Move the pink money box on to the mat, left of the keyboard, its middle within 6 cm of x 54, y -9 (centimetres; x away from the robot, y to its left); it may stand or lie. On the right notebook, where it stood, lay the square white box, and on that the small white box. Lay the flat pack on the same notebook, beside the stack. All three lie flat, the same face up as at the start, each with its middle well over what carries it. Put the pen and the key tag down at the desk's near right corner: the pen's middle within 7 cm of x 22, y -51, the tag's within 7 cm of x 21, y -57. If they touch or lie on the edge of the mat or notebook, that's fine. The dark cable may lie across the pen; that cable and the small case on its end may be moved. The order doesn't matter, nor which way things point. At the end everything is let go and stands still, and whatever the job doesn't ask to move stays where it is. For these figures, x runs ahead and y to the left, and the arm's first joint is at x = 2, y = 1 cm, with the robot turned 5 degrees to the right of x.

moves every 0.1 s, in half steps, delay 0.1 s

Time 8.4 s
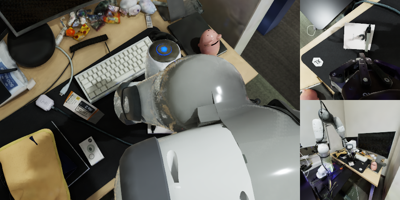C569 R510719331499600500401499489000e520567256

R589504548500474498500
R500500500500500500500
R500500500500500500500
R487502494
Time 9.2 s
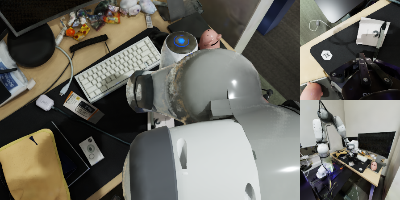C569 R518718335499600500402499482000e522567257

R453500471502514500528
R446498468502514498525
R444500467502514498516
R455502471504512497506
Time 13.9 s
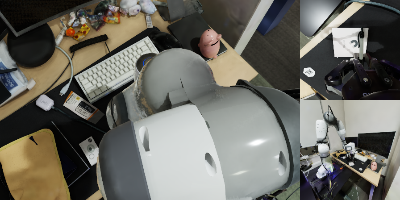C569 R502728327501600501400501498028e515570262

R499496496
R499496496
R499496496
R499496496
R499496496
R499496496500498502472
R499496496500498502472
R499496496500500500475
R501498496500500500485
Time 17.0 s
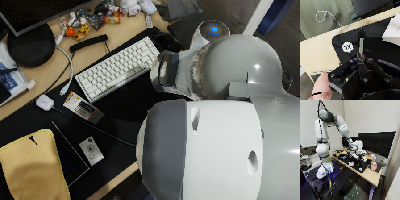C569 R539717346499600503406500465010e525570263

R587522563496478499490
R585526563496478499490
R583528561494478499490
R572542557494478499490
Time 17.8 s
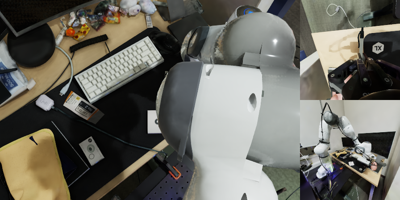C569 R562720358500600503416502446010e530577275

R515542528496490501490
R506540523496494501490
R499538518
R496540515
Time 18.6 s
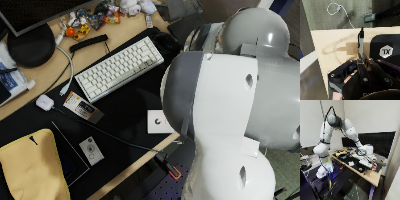C569 R564727360500600501418500442010e531581281

R503534516
R501528516
R501524516
R498524514
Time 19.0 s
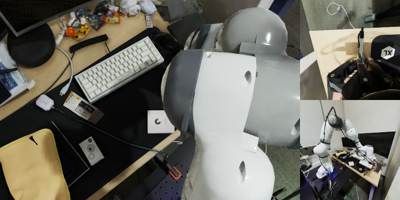C569 R564729360500600501419500442010e532582283

R500522512
R501518508
R501510506
hold
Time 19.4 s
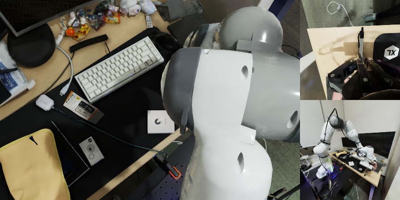C569 R564731362500600501419500442010e532584285

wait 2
R499500496
R499500496
R499500496
R499500496
R499500496
R499500496
R499500496
R499500496500500500517
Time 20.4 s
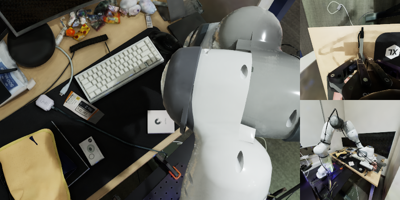C569 R564731363500600501419500442010e532585285

R499500496500500500517
R499500496500500500516
R500498498500500500508
R498496500
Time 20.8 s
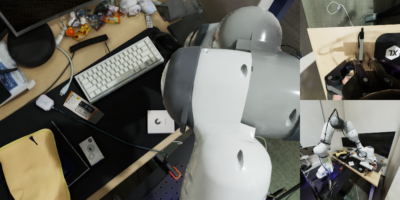C569 R565732362500600500419500442027e532585286

R498494500
R498494500
R498494500
R498494500
R498494500
R498494500
R498494500
R500496498
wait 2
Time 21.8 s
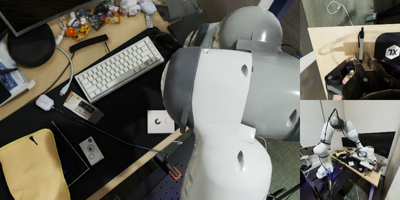C569 R564731362500600501419500442026e532585285

hold
hold
hold
hold
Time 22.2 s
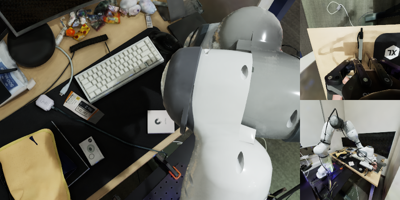C569 R564731362500600501419500442026e532584285

hold
R500484502500500500540
R500470502500500500540
R496448499500500500540
R491432493498498500532
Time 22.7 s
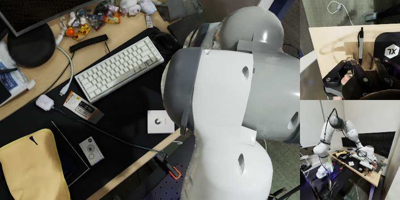C569 R564729363500600502419501442043e532583284

R459418482496494501522
R427408475496492499513
R408428470496494499500
R399448466496496499500
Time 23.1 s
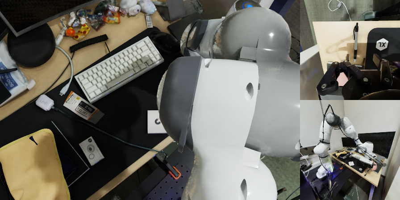C569 R558719363499600503421501439070e530578277

R407470465493496497500
R413486466493496497500
R416492469493498497500
R415494473495498497500
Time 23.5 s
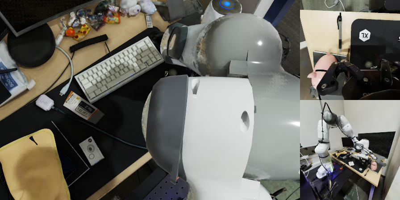C569 R542714360498600502424500435070e526573270

R413494476497498496500
R411494478497498496500
R414494480499498496500
R414494484499498496500
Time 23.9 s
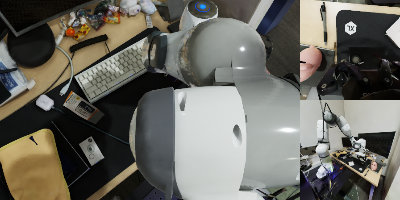C569 R527714356498600501426499433070e522572267

R415496486501498496500
R415496486501498496500
R415496486501498496500
R415496486501498496500
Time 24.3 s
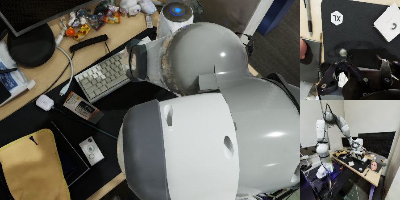C569 R513714353498600500428498430070e519571265

R415496488501498496500
R415496490501498496500
R413496490501496496500
R413496490
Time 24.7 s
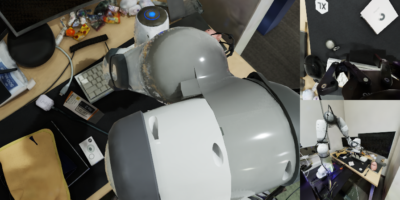C569 R498714350498600500431498428070e516571264

R414496492501498496500
R412496494501498496500
R412496496501498496500
R411496498501498496500
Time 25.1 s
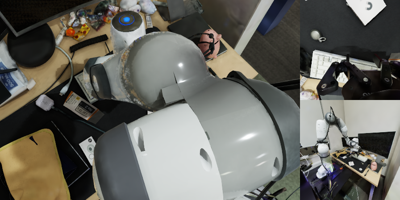C569 R484714346498600500433498426070e513571263

R409498501501498496500
R409502503501498496500
R407504503499498494500
R407508503499498494500
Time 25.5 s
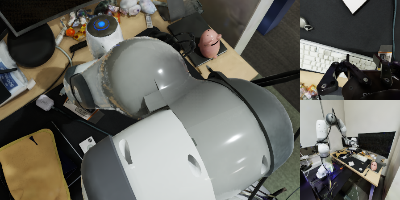C569 R470712343497600501436499423070e510571262

R407512503497498494500
R407514503497498492500
R405514503497498492500
R405514503497498492500
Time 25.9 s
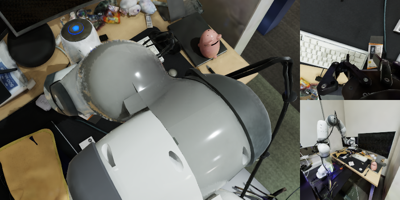C569 R456712341496600502439499421070e506572263

R405520503497498492500
R407526503497498492500
R414530504499498492500
R435528509499500492500
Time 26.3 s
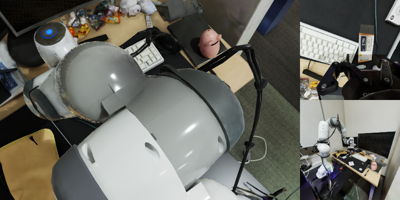C569 R442712338496600501441499419070e501574264

R451536510499502492500
R466542514499502492500
R474546514499502492500
R476544514499502494500
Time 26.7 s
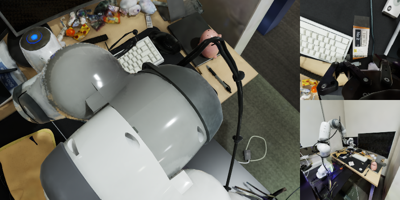C569 R434716337497600501443499418070e496577267

R476540514
R476536516
R476534516
R478532516501502496500
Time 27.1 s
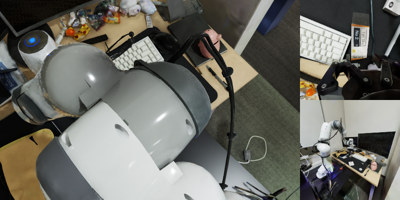C569 R432719337497600500444499417070e494579269

R478532516
R480530515
R484526517
R486522516
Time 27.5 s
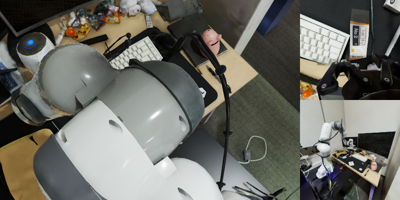C569 R430722336497600500444498417070e493581270

R490518516
R490516516
R492516515
R492516513
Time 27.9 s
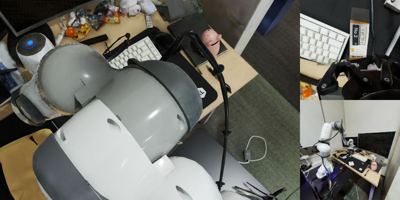C569 R430722337498600500444499417070e492582271

R492516511
R495512509
R499508506
hold
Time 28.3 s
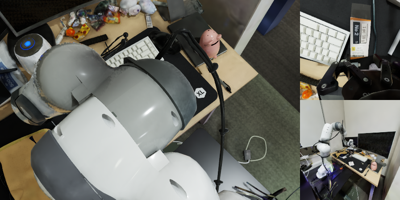C569 R429724338499600501443500418070e491583272

R504498501
R506496499
R506494497
R506496497
R506496497
R503496495
R503494495
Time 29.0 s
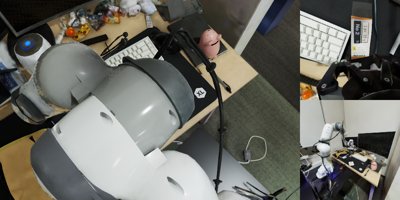C569 R429725339499600501443500418070e490584273

R501494496
R502494498
R502496498
R502496500
hold
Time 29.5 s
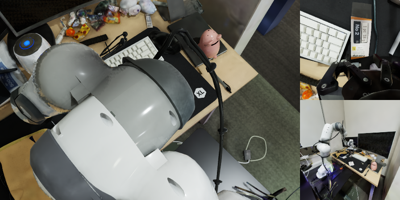C569 R429724339499600501443500418070e490584272

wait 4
R502516498
R502526498
R502534498
R498538500
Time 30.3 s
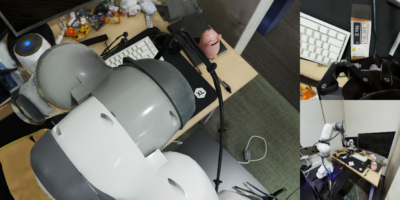C569 R429725338500600500443500418070e490584272

R495540505
R493538507
R491538510
R491536510
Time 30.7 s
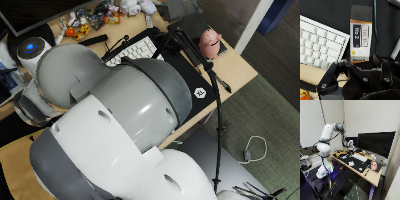C569 R430728337501600499443500418070e489585273

R489534510
R490528512
R490522512
R488518512
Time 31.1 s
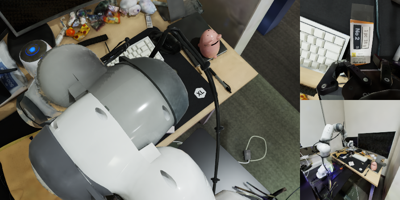C569 R431731337501600499443500418070e489586274

R488516512
R488514512
R488514512
R489514510
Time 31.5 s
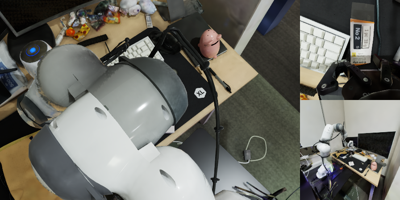C569 R430731337500600500443500418070e488586275

R491512510
R493506507
R497502505
hold
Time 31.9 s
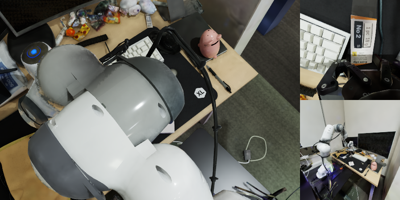C569 R429733338499600501443500418070e488588276

hold
hold
hold
hold
R502498498500500500460
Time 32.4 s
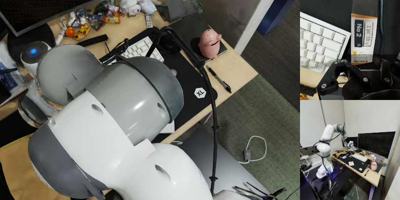C569 R429733339499600501443500418070e487588276

R502498498500500500460
R502498498500500500460
R503494495500500498460
R505496495500500498460
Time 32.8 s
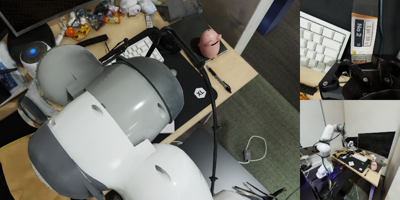C569 R429733339499600501443500418060e487588276

R503496495498500498460
R503496495
R505496495
R505496495
R503496495
R505496495
R504494497
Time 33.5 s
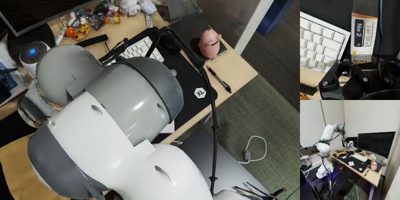C569 R429733338500600501443501418060e487588276

R502494498
R502494498
R500494500
R500496500
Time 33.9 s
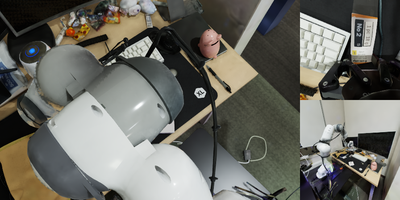C569 R429733338500600500443500418060e487588275

hold
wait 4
R499482496
R499464496
R499438496
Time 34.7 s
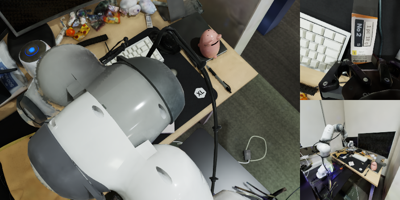C569 R429731338500600500443500418060e488587275

R499418496
R499434494
R501458494
R502484489
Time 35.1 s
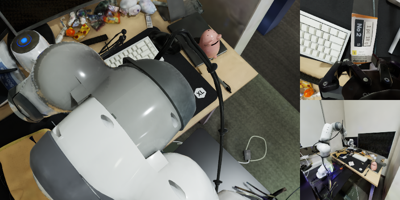C569 R428721339500600501442501418060e491583272

R504502489
R504508489
R503506491
R499504494
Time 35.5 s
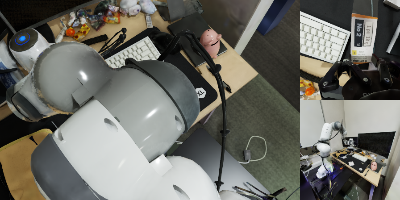C569 R429720338501600500442500418060e492582271

hold
hold
hold
hold
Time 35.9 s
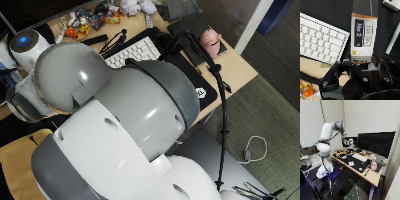C569 R429721338500600500443500418060e492582271

hold
hold
hold
hold
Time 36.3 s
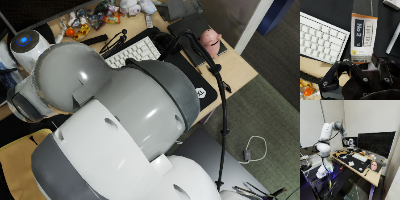C569 R429721338500600500443500418060e492582271

R528480520500486500490
R555460538500472500490
R575460553500466500490
R588466556500466500490
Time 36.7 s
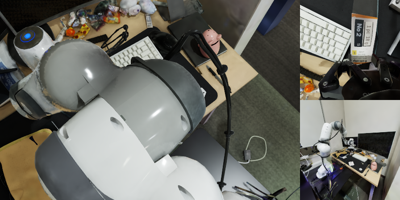C569 R432718342499600501450500413060e494581271

R587478549498466498490
R582488543497466496490
R576494542497466496490
R574496543495468497490
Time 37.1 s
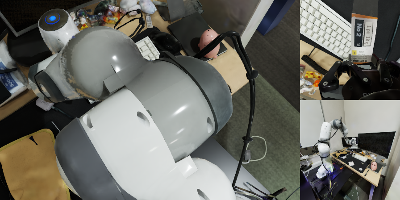C569 R446715351498600502466501406060e500579272

R574496545495466497490
R575496549496466499490
R573494551498466498490
R572494555498468498490
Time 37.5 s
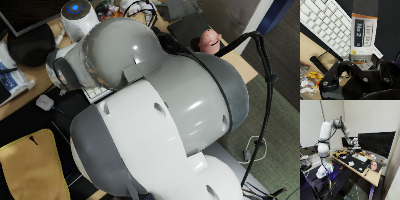C569 R459715358499600502483501402060e505579274

R568494558498468498490
R566496558496466499490
R567498560496466499490
R567502564496466499490
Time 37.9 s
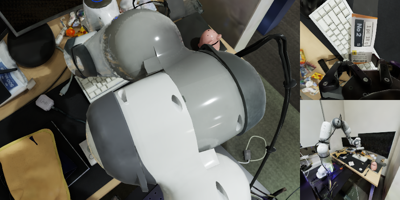C569 R471713366499600502500502400060e509579276

R566506566496468499490
R566510568496468499490
R566510568494466499490
R564512569494466499490
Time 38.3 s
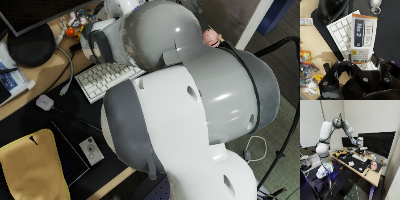C569 R483712374499600502517502401060e514580279

R566512570496466499490
R567512572496466499490
R566512570496468499490
R568512572496468499490
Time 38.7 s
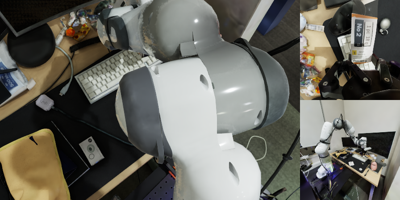C569 R495711382499600502534502406060e518582283

R568514572496470499490
R570514572496472499490
R573516573496480499490
R573516573495488497490
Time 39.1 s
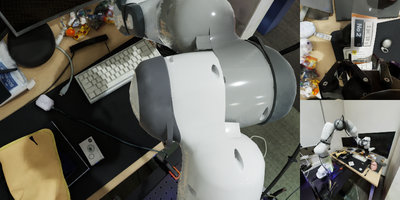C569 R506711390498600502547503412060e522586287

R573516573495494497490
R573520573495498497490
R577524575495498497490
R579526574495498497490
